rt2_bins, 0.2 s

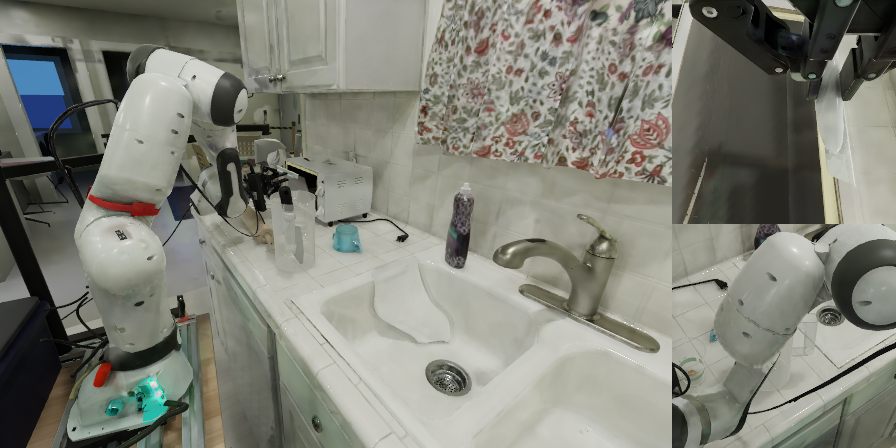R 470 523 375, 96 26 12, -12 -3 99, 21. Camera 123 -612 658, 41 83 -38, 89 -45 0

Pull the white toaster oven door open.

0 128 128 128 128 128 128 255
